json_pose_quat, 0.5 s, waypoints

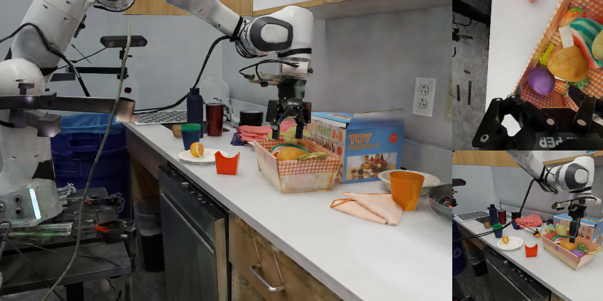R 655 -141 139, -10 -6 -99, 95 27 -11, 88. Camera 90 -1118 372, 36 91 -23, 93 -37 0
{"arm": {"position": [0.655, -0.141, 0.139], "rotation": [0.024, -0.600, -0.798, 0.053], "gripper": 0.088}}

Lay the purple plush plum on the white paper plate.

{"arm": {"position": [0.665, -0.159, 0.135], "rotation": [0.032, -0.598, -0.800, 0.044]}}
